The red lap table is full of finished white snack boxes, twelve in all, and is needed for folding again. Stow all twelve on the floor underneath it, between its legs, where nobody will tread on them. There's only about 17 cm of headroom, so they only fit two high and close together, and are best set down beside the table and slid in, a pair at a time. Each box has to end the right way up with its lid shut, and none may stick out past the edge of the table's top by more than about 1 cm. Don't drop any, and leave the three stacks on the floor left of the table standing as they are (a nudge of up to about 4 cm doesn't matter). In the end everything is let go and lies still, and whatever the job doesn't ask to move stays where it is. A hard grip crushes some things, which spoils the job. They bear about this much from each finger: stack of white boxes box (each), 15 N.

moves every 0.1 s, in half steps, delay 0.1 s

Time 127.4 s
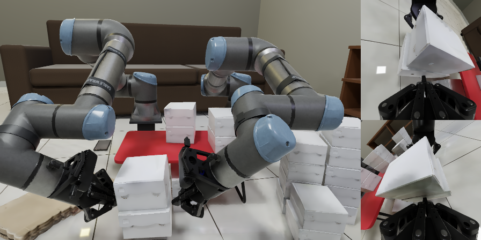C517 R468595375570561538504550413000 L499595376444573539495450586001

R499538492 L489536494
R499540494 L490538496
R501542496 L490540498
R500546498 L492544501
R500550500 L492546501
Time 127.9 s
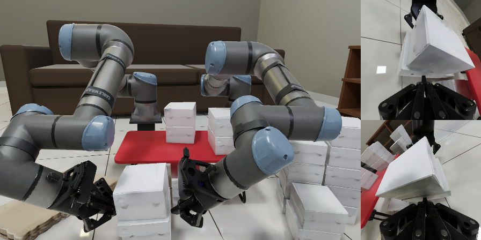C517 R468601374570560538504550413000 L499601375444573539495450587001

R502550500 L491548503
R502552502 L491550503
R502552502 L491550503
R502546500 L491544503
R502546502 L491544503
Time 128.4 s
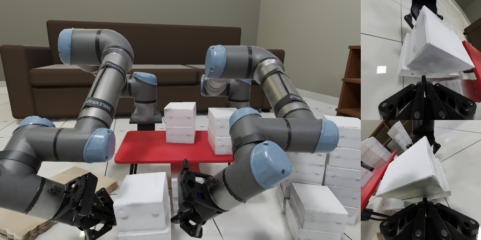C517 R468608374570561538504550413000 L499608375444573539495450587001

R502546502 L491546503
R502548500 L491546503
R502548500 L491548503
R502550500 L491548503
R502550500 L491550503
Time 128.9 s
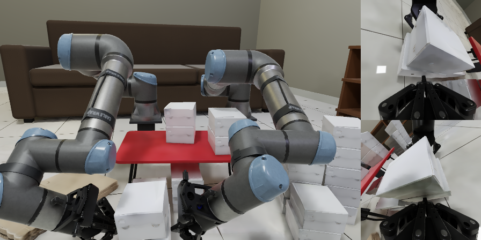C517 R468615375570561538504550413000 L499615376444573539495450587001

R502550500 L491550503
R502544500 L491544503
R502546502 L491544503
R502546502 L491544505
R501548504 L491546505
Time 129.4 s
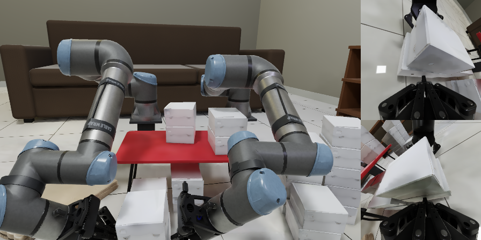C517 R468622375570561538504550413000 L499622376444573539495450586001

R501550504 L491546505
R501538504 L491536505
R500536510 L492534511
R501534518 L491532519
R500528528 L491526531
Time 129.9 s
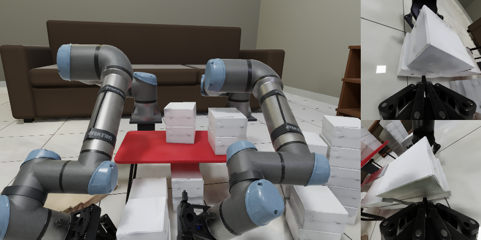C517 R468628375570561538504550413000 L499628376444573539495450587001

R500522538 L489520541
R499516544 L491510545
R499508546 L489500545
R500502536 L490498535
R500500536 L490496537
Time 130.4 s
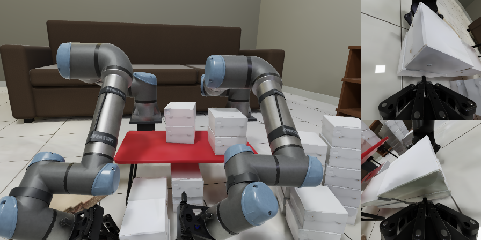C517 R468631381570560538504550413000 L498632382444573539495450586001

R500500538 L490494539
R499498542 L489494541
R499498544 L491494545
R498498548 L490494547
R498498548 L490494549
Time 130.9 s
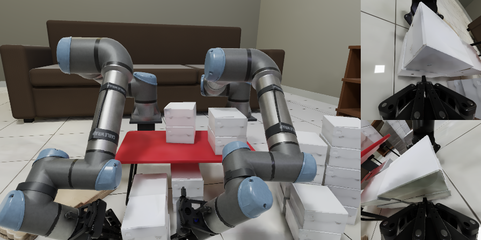C517 R467632387570560538504550413000 L498632388444573539495450586001

R498498548 L490494549
R499498542 L489494543
R499498542 L489494543
R499498544 L489494543
R499498546 L491494545
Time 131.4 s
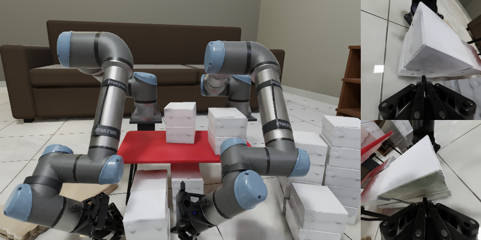C517 R467632394570560538504550413000 L498632395444573539495450586001

R498498548 L490494547
R498498548 L490494547
R499498546 L490494547
R499498544 L491494545
R500498540 L491494541
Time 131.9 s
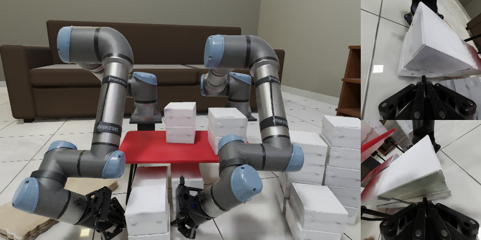C517 R466632401570560538504550413000 L497632402444573539495450586001

R499498532 L491492533
R500498528 L491492529
R500498526 L492494527
R500498524 L492494525
R500498524 L492494523
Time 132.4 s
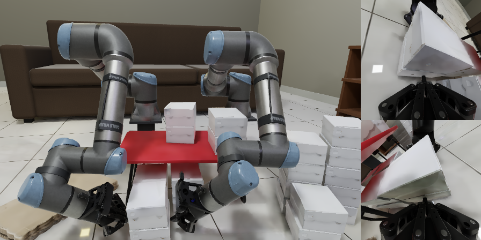C517 R466632406570560538504550413000 L497632408444573539495450586001

R501498522 L490494523
R499498520 L491494521
R499498520 L491494519
R499498518 L491494517
R499498516 L492494515
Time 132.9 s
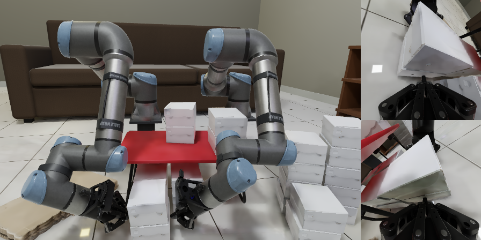C517 R466632410570560538504550413000 L497632411444573539495450586001

R500498514 L492494513
R500498512 L492494511
R500498510 L492494511
R500498510 L493494509
R501498508 L493494509
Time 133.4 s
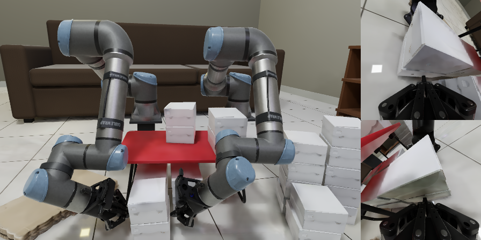C517 R466632412570560538504550413000 L497632413444573539495450586001

R501498508 L493494509
R501498508 L493494507
R501498508 L493494507
R501498508 L493494507
R501498508 L493494507
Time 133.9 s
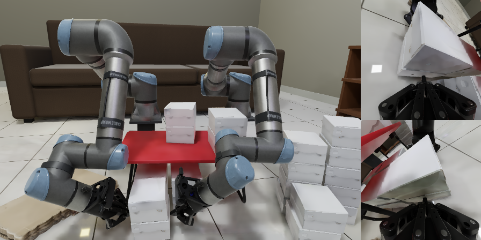C517 R466632413570560538504550413000 L497632415444573539495450586001

R501498508 L493494507
R501498508 L493494507
R501498508 L493494507
R501498506 L493494505
R501498504 L493494503
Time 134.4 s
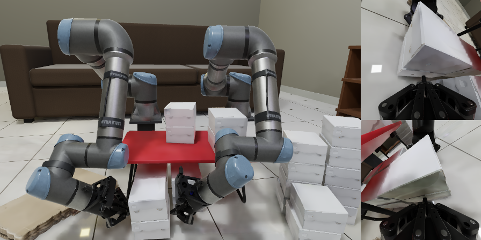C517 R466632414570560538504550413000 L497632416444573539495450586001

L493494503
L494494501
L492494501
L492494499
L492494499
L492494499
L492494499
L492494499
L494494499
L494494499
L494494499
L494494499
R491496494 L505492495
R481496491500498498500 L517492493
R477496490 L522492491
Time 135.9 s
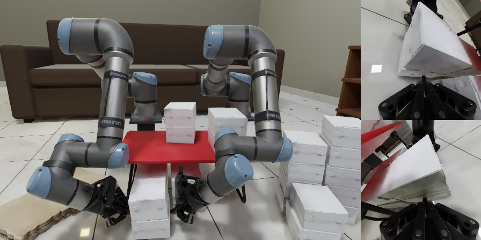C517 R466632415570560538504550413000 L497632416444573539495450586001

R477496480502498500500 L529492482502500500500
R478500474 L530492474
R481500467504500501500 L530492466504500499500
R486500459 L526494462504502499500
R491500456506500501500 L523498459507502497500
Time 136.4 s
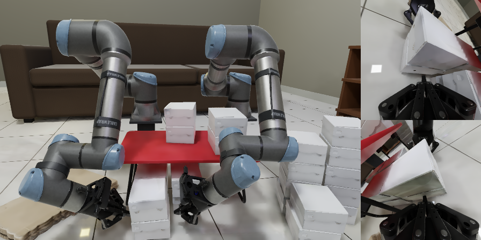C517 R463631412570560539505551414000 L500631414444573540495449586001

R493502454506500501500 L519498454507502497500
R495502455506500501500 L517498454507502497500
R495502465 L514498464505502497500
R497502465 L508498463504502499500
R498500463506500501500 L504500460504502499500
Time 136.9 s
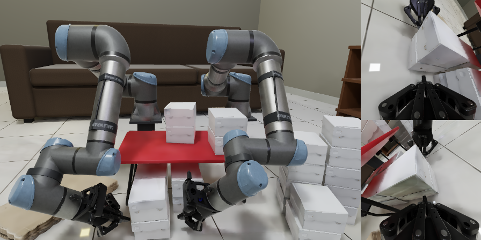C517 R462631405570559541505553415000 L503630408445572542495447584001

R498500459 L501500456506502499500
R501500458506500501500 L499500453507502497500
R505500456506500501500 L495500453507502497500
R509500457506500501500 L489500454505502497500
R511500457506500501500 L485500455505502497500
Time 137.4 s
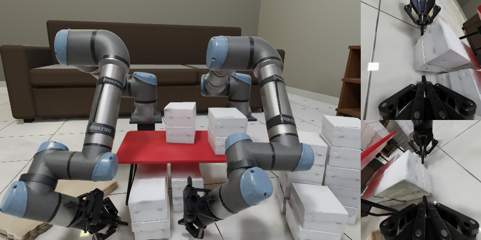C517 R462631399569558542505555416000 L503630401446571545496444583001

R512500461 L482500459
R518500464506500501500 L478500462504502499500
R524500465506500501500 L473500463506502499500
R528500466506500501500 L471500465507502497500
R527500472 L472500469507502497500
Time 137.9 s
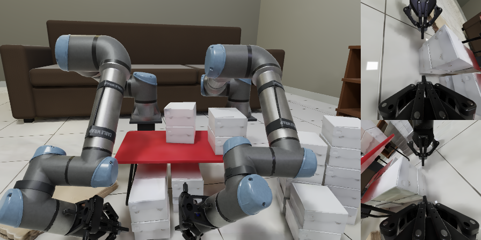C517 R464631393569558543504557418000 L501630395448571547496443582001

R532498479506500501500 L467500477507502497500
R535498485508500501500 L462500482507504497500
R528498490506500501500 L469500489
R531498499506500501500 L464500496504504499500
R534498505506500501500 L463500504505502497500
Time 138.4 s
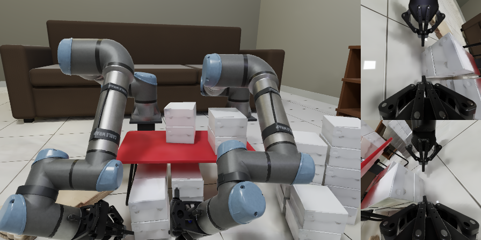C517 R469630390569557545504559420000 L496630391449570550496440580001

R533498507506500501500 L463500506505502497500
R525500520 L471500520507504495500
R518500529 L479500529509504495500
R508498538 L486500540511506494500
R503498543 L491500545511506494500
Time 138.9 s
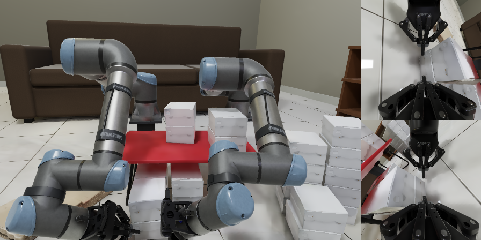C517 R473630392569556547504561421000 L492630393451570553496438578001

R501498547 L494500550513508492500
R498498548 L496498552511508492500
R498498548 L496494550511508492500
R497498544 L497494546511508492500
R497498544 L497494546511508494500
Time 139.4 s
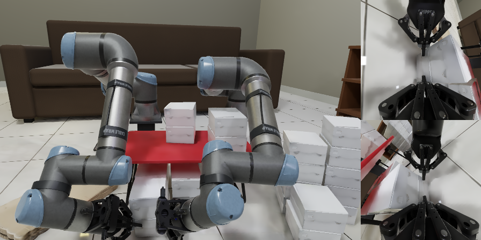C517 R473630399569556547504562421000 L491631400456568559496433574001

R497498546 L497496546511508494500
R497498546 L496496548511508494500
R496498548 L496496548511508494500
R496498548 L496494550511508492500
R496498550 L496494550511508492500
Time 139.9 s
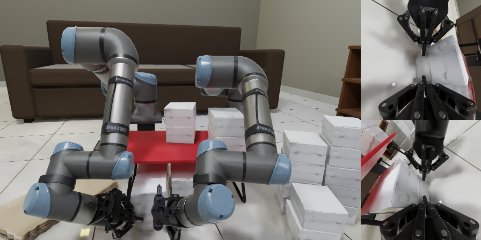C517 R473630406569556547504562421000 L491631407461566564497429570001

R494498550 L496494550511508492500
R495498546 L495494546509508493500
R495498544 L495494544509508493500
R496498540 L496496540509508493500
R496498536 L496496538509506495500
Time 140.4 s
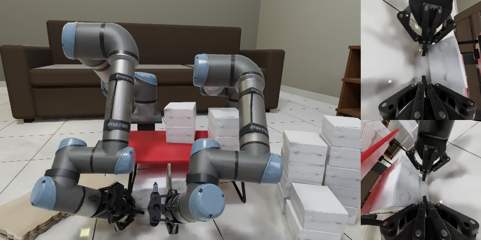C517 R473630413569556547504562421000 L490631414466563570497425566001

R497498534 L497496534509506495500
R495498530 L497496532507506495500
R496500528 L498496528507506497500
R496500526 L498496526505504497500
R496500524 L498494524505504497500
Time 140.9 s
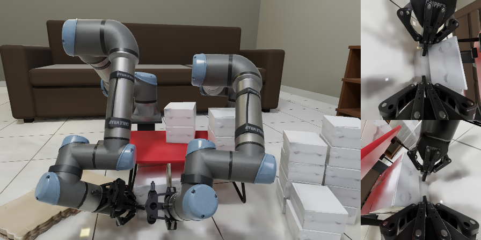C517 R472630418569556547504562421000 L490631419470561573497423563001

R497498522 L499494522505504497500
R497498518 L497494520505504497500
R497498516 L497494516
R498498514 L498496514
R496498514 L498496514502502498500
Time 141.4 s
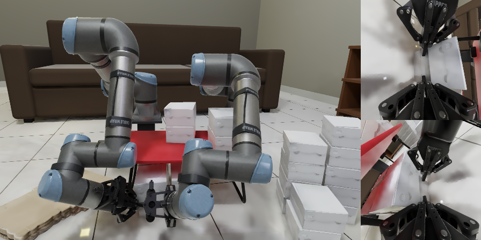C517 R472630421569556547504562421000 L490631423472560575497421561001

R496500512 L498496512
R496500512 L498496512502502498500
R496500510 L498496510
R496500510 L499496508502502498500
R497498508 L499494508
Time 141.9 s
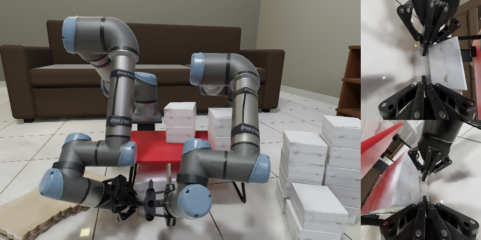C517 R472630423569556547504562421000 L490631425473559576497420560001

R497498508 L499494508502502498500
R499498508 L499496508
R499498508 L499496508
R499498506 L497496508502502498500
R497500506 L497496508
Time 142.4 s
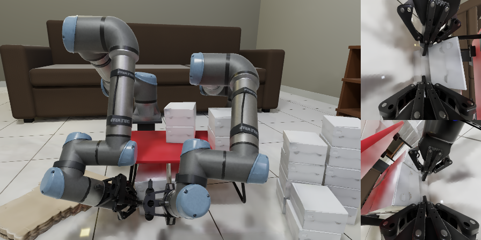C517 R472630424569556547504562421000 L490631426474558577497420560001

R497500506 L497496506
R497500506 L497496506
R497498506 L499496506502502500500
R497498506 L499496504
R497498504 L499496504
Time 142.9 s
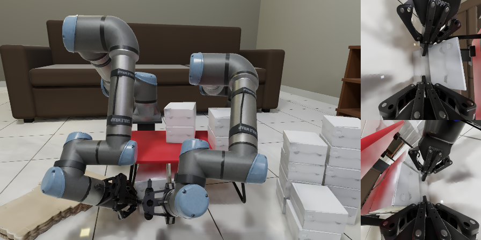C517 R472630425569556547504562421000 L490630427475558578497419559001

hold
hold
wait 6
R502498490 L502498488
R503496480 L502494476
R502494472 L503492468
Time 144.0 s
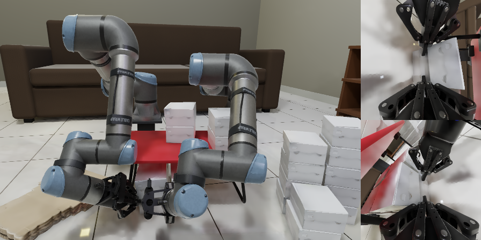C517 R471630425569556547504561421000 L489630427475557578497419558001

R507490469 L512486465
R509486469 L519480467498500500500
R510488475 L521480473
R515482480 L527478480496498499500
R518478487502498502500 L531474485
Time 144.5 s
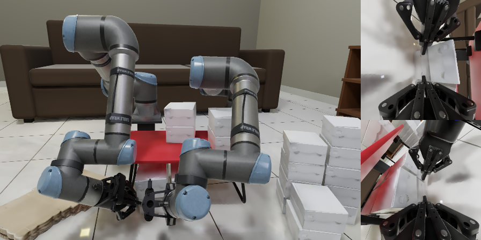C517 R472628421569556547504561421000 L491628423475557578497419559001

R522474489 L534470487
R524470490 L536466488496498501500
R526468490 L538464488496498501500
R526468490500496502500 L540464488495496503500
R526468490 L540464488495496503500
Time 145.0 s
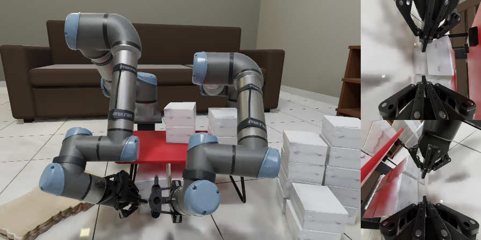C517 R475624419568556547504562421000 L496624421475558577497420560001

R522474491 L534470491
R521474493 L534470491
R521472493500498502500 L533470493496498501500
R523470494 L536468492
R525468494 L538466492494498501500
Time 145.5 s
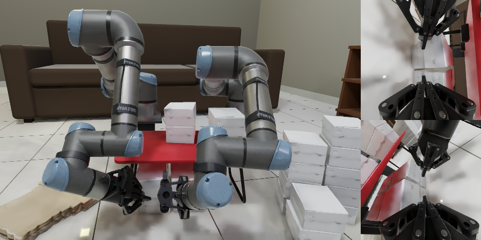C517 R478620418567557548504561421000 L501620420473559576497421561001

R525468494502498502500 L540464492494498501500
R525468494 L540464492494496501500
R525468494501498504500 L542464492496496501500
R521472493 L533470493
R523472496 L533470493
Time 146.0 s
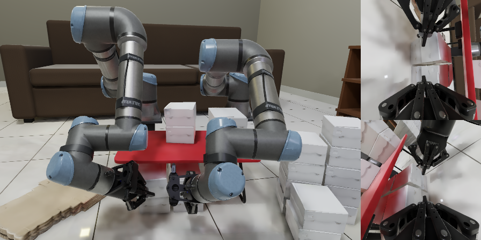C517 R481615417566558549504562421000 L506616419472561574497422563001

R523472496500498502500 L533468493496498501500
R525470498 L537466494
R525470498500496502500 L539464494
R527468498 L539464494494498501500
R527468498 L541464494494498501500
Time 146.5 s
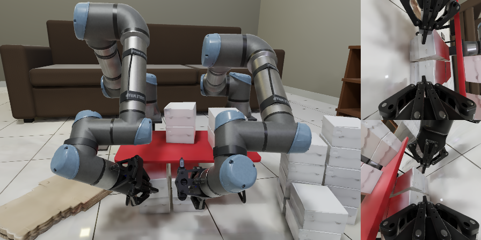C517 R484611416564558549504562421000 L511612419471562573497423564001

R527468498 L541464494494496501500
R521474497500498502500 L533470495
R522472499 L533470497
R522472499500498502500 L535470497
R524470500 L537468498496498501500
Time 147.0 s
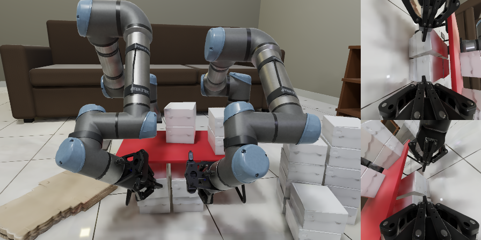C517 R488606416563559550505561421000 L516608418470563571496424565001

R524468500502498502500 L539466498
R526468500 L541466498
R526468500502496502500 L541466498496498501500
R527466498 L541466498496496501500
R522472499 L535470497
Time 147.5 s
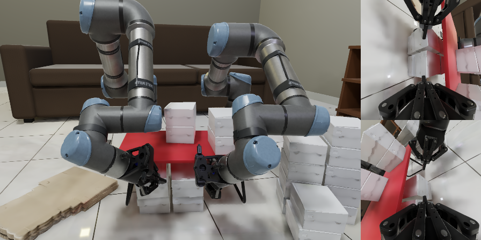C517 R491602416562560551505562421000 L522603418469564570496425566001

R522472499 L535470499
R522472501500498502500 L535470499496498501500
R524470502 L536468500
R526470502499498504500 L538466500494498501500
R528470504 L540466500494498501500
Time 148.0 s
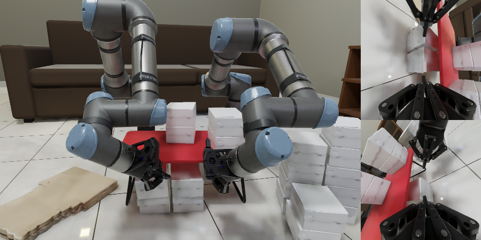C517 R494598416561560551506561421000 L527599418468565569496426567001

R528468504 L540464502494496501500
R528468504500498502500 L542464503496496501500
R522474503 L534470501
R521474505500498502500 L534470503496498501500
R523474506 L534470503
